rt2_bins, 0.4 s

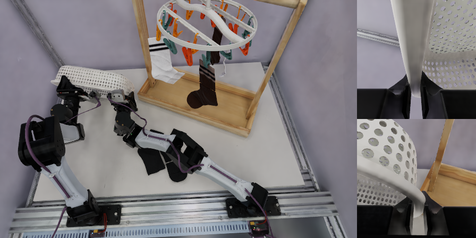R 481 173 141, 98 -9 18, -12 -98 14, 12. L 505 423 225, 96 -5 28, 28 -8 -96, 11. Camera -126 -29 888, 52 -1 -85, -5 -100 -2

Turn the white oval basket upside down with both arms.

0 128 128 128 129 128 127 234 128 128 127 128 128 128 255
